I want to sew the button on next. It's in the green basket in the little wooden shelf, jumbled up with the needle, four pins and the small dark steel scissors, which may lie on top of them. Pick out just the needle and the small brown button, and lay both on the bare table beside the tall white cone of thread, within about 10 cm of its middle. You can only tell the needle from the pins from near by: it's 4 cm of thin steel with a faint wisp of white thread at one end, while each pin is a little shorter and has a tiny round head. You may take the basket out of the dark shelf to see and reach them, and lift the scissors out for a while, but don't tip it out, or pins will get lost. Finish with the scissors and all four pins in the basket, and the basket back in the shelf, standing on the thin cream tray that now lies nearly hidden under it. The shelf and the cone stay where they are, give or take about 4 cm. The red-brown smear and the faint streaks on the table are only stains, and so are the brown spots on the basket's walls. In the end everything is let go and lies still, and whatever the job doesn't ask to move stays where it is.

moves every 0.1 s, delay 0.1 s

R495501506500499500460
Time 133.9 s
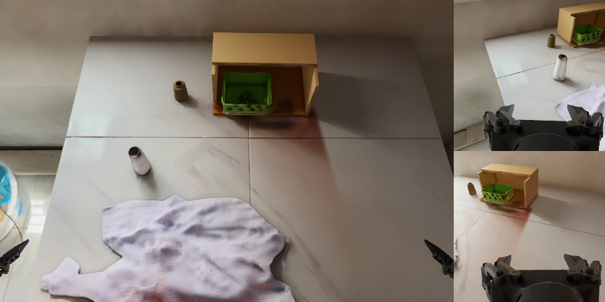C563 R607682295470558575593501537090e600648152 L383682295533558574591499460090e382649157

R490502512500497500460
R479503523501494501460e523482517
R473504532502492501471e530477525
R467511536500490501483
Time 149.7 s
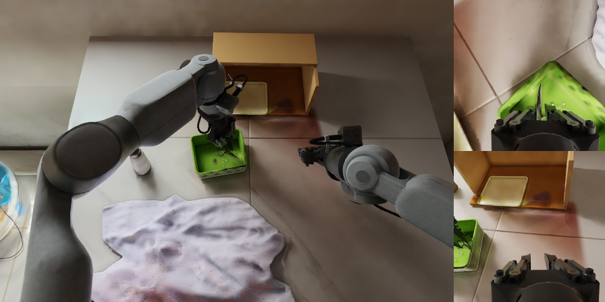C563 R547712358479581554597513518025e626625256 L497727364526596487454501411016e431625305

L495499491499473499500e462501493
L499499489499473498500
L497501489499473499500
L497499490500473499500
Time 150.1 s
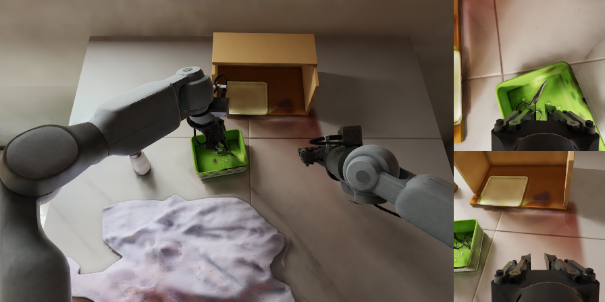C563 R547712358479581554597513518025e626625256 L494727363529596500495501400016e418623303

L496499491500473499500
L497500489499473499500
L497501489499473499500e511450497
L488500494500472502500e515448496
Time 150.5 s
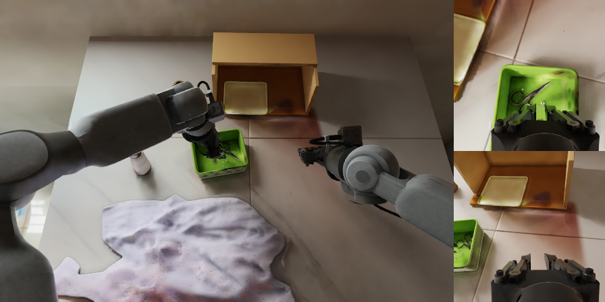C563 R547712358479581554597513518025e626625256 L493726360530595511535499406016e411619300

L484502494500470502500e509464495
L485503492500470502500
L490502491500472502500
L495501490499473500500e502490498
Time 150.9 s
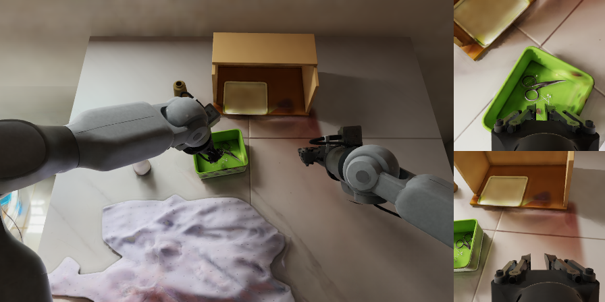C563 R547712358479581554597513518025e626625256 L487726360520595524573502432016e414607299

L497501491499476499500e509486499
L493501493500478501500
L494501495500484501500
L498502495499490500500
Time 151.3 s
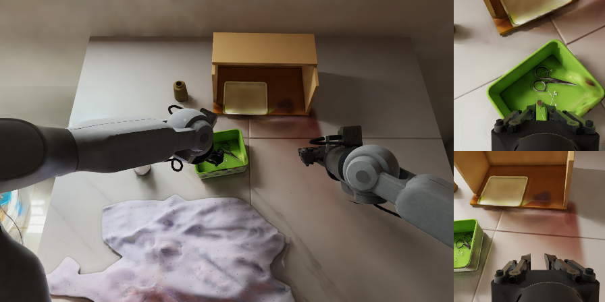C563 R547712358479581554597513518025e626625256 L485726357512595528591501458016e414604298

L500500498500495500500
hold
L502500498
L502500499
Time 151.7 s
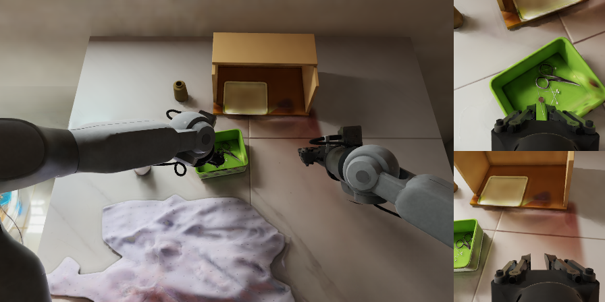C563 R547712358479581554597513518025e626625256 L485726357511595529593501463016e415604298

hold
L503505502500500500505
L503509506500500500505
L502512507
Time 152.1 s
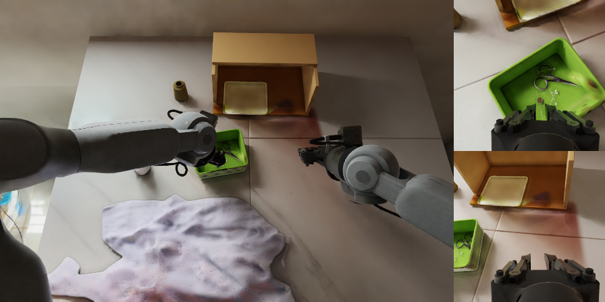C563 R547712358479581554597513518025e626625256 L486728358511595529593501462019e416605299

L501513507
L500510504
L499508501e497511502
L499506500e495510501
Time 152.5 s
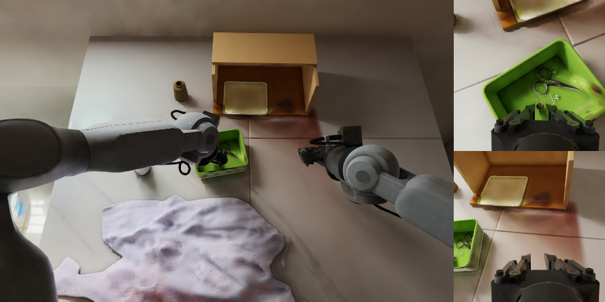C563 R547712358479581554597513518025e626625256 L486731360511595529593501462020e417608300

L500506499
L499504500
L499503500
L499503500
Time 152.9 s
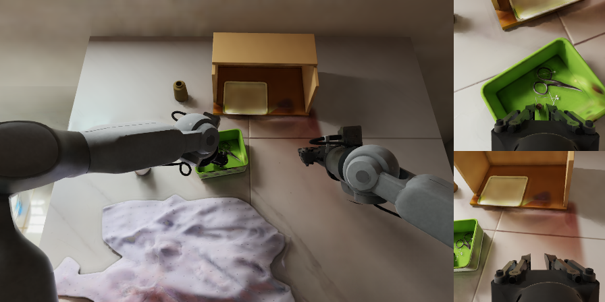C563 R547712358479581554597513518025e626625256 L487732360511595529593501462020e416610301

L498503500
L498503499
L499503499
L499503499
L499502499
L498502498
L497501497
L497501497500500500480
L498502497500500500480
L499501498499500500489
L499501499499500500492
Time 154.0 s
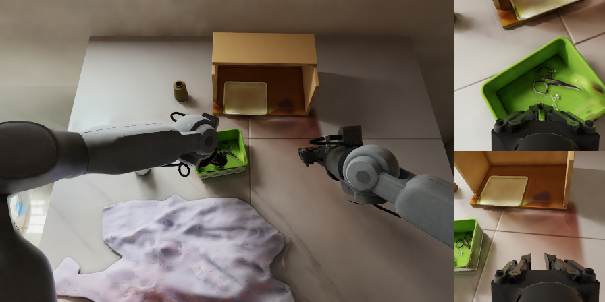C563 R547712358479581554597513518025e626625256 L486732359511595529593500463010e416610300

L499501499500500500492
L499501499500500500492
L499495499
L499489499
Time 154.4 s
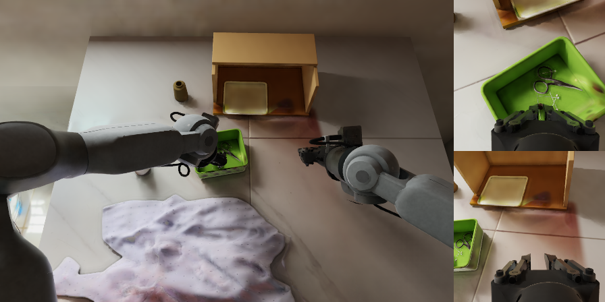C563 R547712358479581554597513518025e626625256 L486732359511595529593500463010e415610300

L500479501
L501472503
L502466503
L501463502
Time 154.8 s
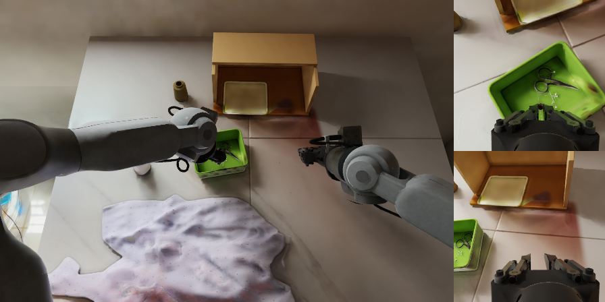C563 R547712358479581554597513518025e626625256 L485723359511595528593500463010e414605298

L502470502
L502478502
L501489501
L501494502
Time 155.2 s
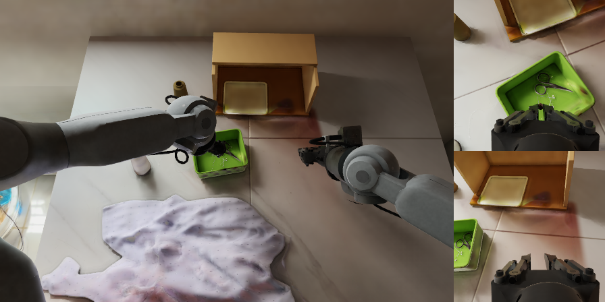C563 R547712358479581554597513518025e626625256 L486715359511595528593500463010e413600296

L501497501
L501497501
L501497501
L501498501
hold
